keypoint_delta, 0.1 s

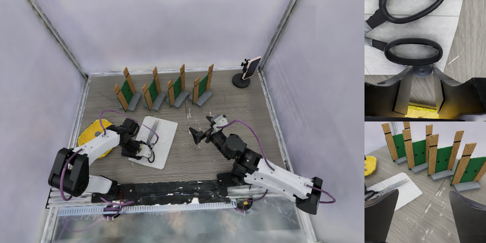R 62 735 371, -60 -1 80, 80 0 60, 87. L -277 958 314, 22 97 -7, -26 -1 -97, 34. Camera 977, -2 89 46, 100 2 0

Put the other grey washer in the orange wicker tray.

R500500500500500500500500500 L488465504511501539491499474
